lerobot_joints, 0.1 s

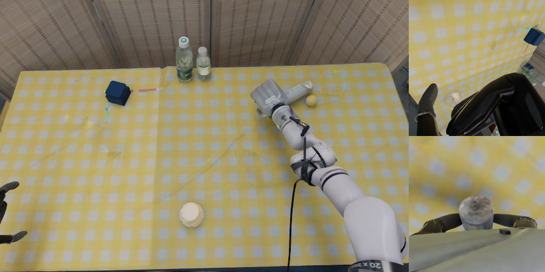R joints 67 -98 20 -27 -86 13 -11, 638 -207 103, 8 -10 -99, 85 53 2, 38, tips -14 98 120, -25 129 136, -30 87 92, -42 91 72, -59 88 68. L joints -2 -65 -2 -90 87 89 4, 305 432 217, 48 -44 -76, 87 9 49, 104, tips 11 63 140, 21 158 138, 32 81 94, 39 80 74, 53 87 60. Camera 204 -10 872, 40 1 -92, -1 -100 -1
{"right_j1.pos": 67.4, "right_j2.pos": -98.1, "right_j3.pos": 19.6, "right_j4.pos": -27.1, "right_j5.pos": -85.6, "right_j6.pos": 13.1, "right_j7.pos": -11.0, "right_grip.pos": 36, "right_thumb_x.pos": -13.8, "right_thumb_y.pos": 98.1, "right_thumb_z.pos": 120.1, "right_index_x.pos": -25.4, "right_index_y.pos": 129.2, "right_index_z.pos": 135.7, "right_middle_x.pos": -29.8, "right_middle_y.pos": 86.8, "right_middle_z.pos": 92.1, "right_ring_x.pos": -41.8, "right_ring_y.pos": 91.4, "right_ring_z.pos": 71.6, "right_little_x.pos": -59.1, "right_little_y.pos": 88.3, "right_little_z.pos": 68.2, "left_j1.pos": -2.0, "left_j2.pos": -64.8, "left_j3.pos": -1.8, "left_j4.pos": -90.4, "left_j5.pos": 87.3, "left_j6.pos": 89.0, "left_j7.pos": 3.5, "left_grip.pos": 100, "left_thumb_x.pos": 11.1, "left_thumb_y.pos": 62.9, "left_thumb_z.pos": 139.6, "left_index_x.pos": 21.3, "left_index_y.pos": 157.5, "left_index_z.pos": 137.6, "left_middle_x.pos": 31.8, "left_middle_y.pos": 81.2, "left_middle_z.pos": 93.7, "left_ring_x.pos": 38.8, "left_ring_y.pos": 80.2, "left_ring_z.pos": 73.9, "left_little_x.pos": 53.1, "left_little_y.pos": 86.9, "left_little_z.pos": 59.6}

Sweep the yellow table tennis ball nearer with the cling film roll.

{"right_j1.pos": 66.7, "right_j2.pos": -100.0, "right_j3.pos": 20.2, "right_j4.pos": -25.3, "right_j5.pos": -84.1, "right_j6.pos": 13.9, "right_j7.pos": -15.2, "right_grip.pos": 0, "right_thumb_x.pos": -13.8, "right_thumb_y.pos": 97.9, "right_thumb_z.pos": 120.3, "right_index_x.pos": -25.4, "right_index_y.pos": 129.0, "right_index_z.pos": 135.7, "right_middle_x.pos": -29.8, "right_middle_y.pos": 86.8, "right_middle_z.pos": 92.1, "right_ring_x.pos": -41.8, "right_ring_y.pos": 91.4, "right_ring_z.pos": 71.6, "right_little_x.pos": -59.1, "right_little_y.pos": 88.3, "right_little_z.pos": 68.2, "left_j1.pos": -2.0, "left_j2.pos": -64.8, "left_j3.pos": -1.8, "left_j4.pos": -90.4, "left_j5.pos": 87.3, "left_j6.pos": 89.0, "left_j7.pos": 3.5, "left_grip.pos": 100, "left_thumb_x.pos": 11.1, "left_thumb_y.pos": 62.9, "left_thumb_z.pos": 139.7, "left_index_x.pos": 21.3, "left_index_y.pos": 157.5, "left_index_z.pos": 137.6, "left_middle_x.pos": 31.8, "left_middle_y.pos": 81.2, "left_middle_z.pos": 93.7, "left_ring_x.pos": 38.8, "left_ring_y.pos": 80.2, "left_ring_z.pos": 73.9, "left_little_x.pos": 53.1, "left_little_y.pos": 86.9, "left_little_z.pos": 59.6}
